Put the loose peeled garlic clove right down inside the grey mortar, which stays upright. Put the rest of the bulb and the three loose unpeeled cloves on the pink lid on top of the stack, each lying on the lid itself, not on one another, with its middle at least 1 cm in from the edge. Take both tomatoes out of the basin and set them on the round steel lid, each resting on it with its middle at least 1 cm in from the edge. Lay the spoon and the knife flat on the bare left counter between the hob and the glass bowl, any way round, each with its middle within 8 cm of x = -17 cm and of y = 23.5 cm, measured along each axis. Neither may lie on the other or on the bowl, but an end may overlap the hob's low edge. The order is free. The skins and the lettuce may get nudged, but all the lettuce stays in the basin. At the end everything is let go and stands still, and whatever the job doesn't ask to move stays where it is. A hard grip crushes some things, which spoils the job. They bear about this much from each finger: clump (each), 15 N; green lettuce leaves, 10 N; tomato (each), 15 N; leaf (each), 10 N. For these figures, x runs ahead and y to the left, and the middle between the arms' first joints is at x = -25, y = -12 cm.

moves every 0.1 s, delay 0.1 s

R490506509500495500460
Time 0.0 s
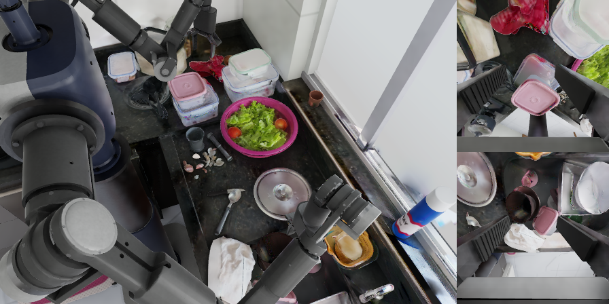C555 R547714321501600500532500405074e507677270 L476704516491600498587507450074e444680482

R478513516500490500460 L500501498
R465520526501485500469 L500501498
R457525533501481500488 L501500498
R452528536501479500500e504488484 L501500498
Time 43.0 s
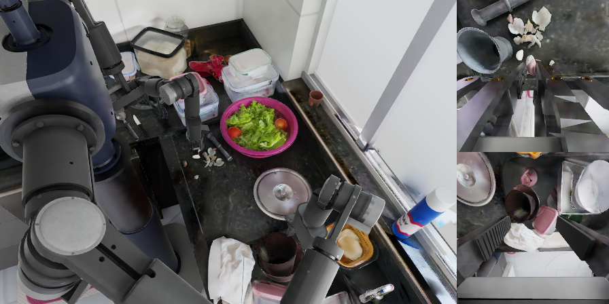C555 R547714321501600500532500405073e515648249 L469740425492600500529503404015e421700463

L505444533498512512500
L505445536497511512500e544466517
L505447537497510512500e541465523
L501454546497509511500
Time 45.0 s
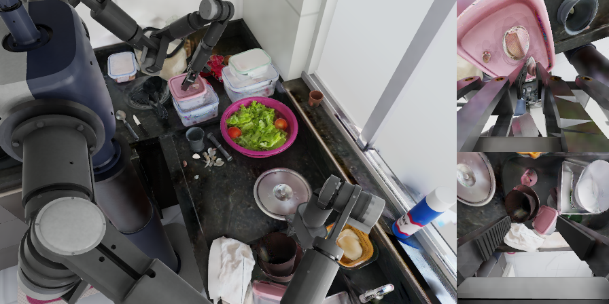C555 R547714321501600500532500405073e515648249 L458713479452587494502494400015e435682505

L501500500500500501514
L500499500500500500511
hold
hold
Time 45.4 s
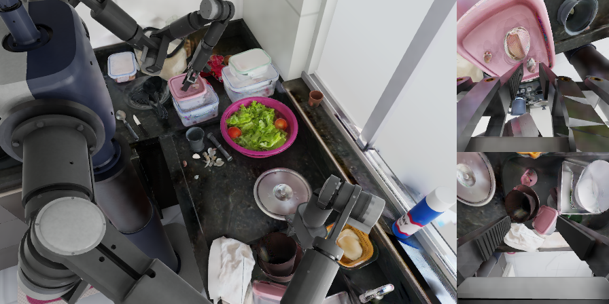C555 R547714321501600500532500405073e515648249 L458713479452587494502494400027e435682505

hold
hold
L504487500
L507473501
L512470483501500497500e522479496
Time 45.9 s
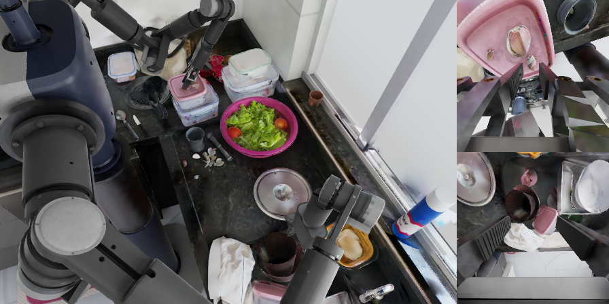C555 R547714321501600500532500405073e515648249 L459710479451587494502494400027e437680504

L514472464502501495500e525478489
L511487451503502493500
L508502438503501491500
L501517436504499491517
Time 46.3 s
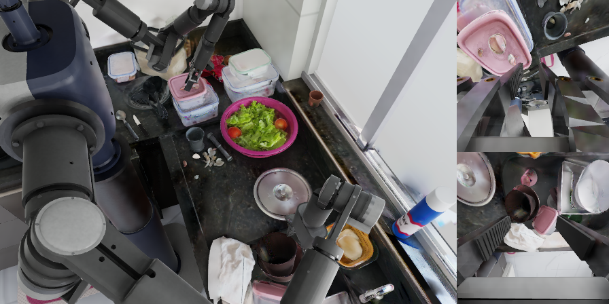C555 R547714321501600500532500405073e515648249 L463702463458591497502498400027e445675498

L497526439505496490517e502506480
L492538448506492490511e493513488
L489546458508490489500
L484551462507489490500
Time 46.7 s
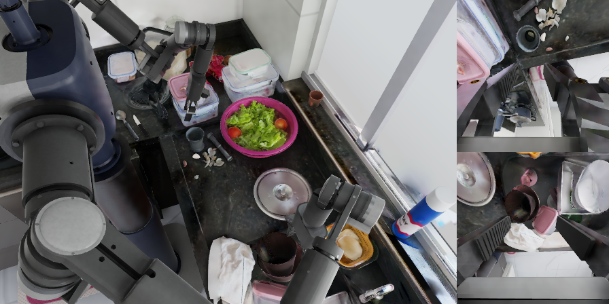C555 R547714321501600500532500405073e515648249 L463715439474596502514506401042e444680487

L482553466506489491500
L484552475504491492500e453543468
L486551482501494493500e436550458
L487548485498495495500
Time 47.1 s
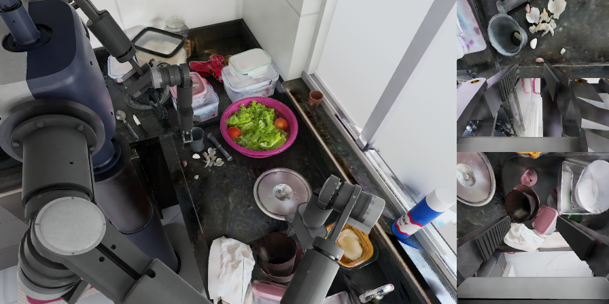C555 R547714321501600500532500405073e515648249 L460736428490599507531510405042e430694478

L489545491497497496500
L493536498497499496500e460519500
L494528500497500497500
L495515500
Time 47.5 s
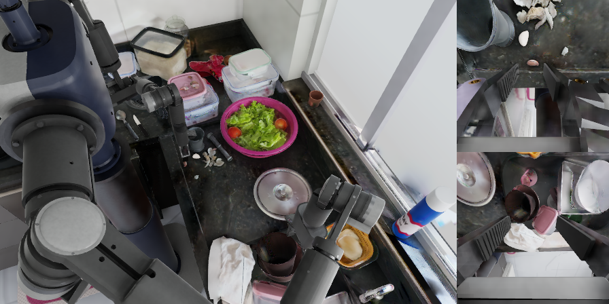C555 R547714321501600500532500405073e515648249 L458753424497600502534503406042e411705472

L497504502e492503497
Le495502495
hold
hold
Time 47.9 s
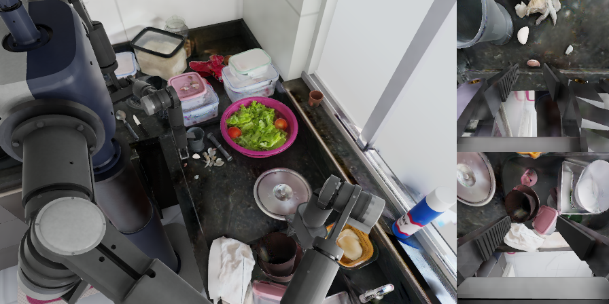C555 R547714321501600500532500405073e515648249 L457755424497600502534503406042e407707473

hold
L500510499499500499500
L501519497498500498500
L498520500e477507491
L498517502e476507483
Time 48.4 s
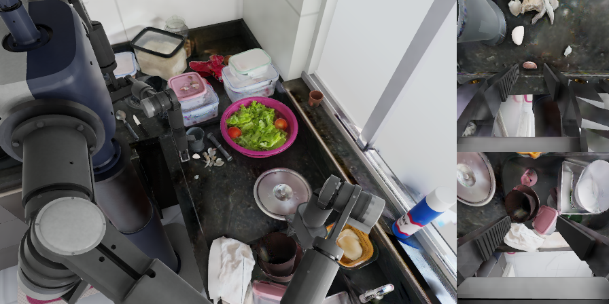C555 R547714321501600500532500405073e515648249 L458760424500600500534500406042e404708474

L496514497
L498513498
L499507500500500500477e491502493
L499502501500500500477e492502492
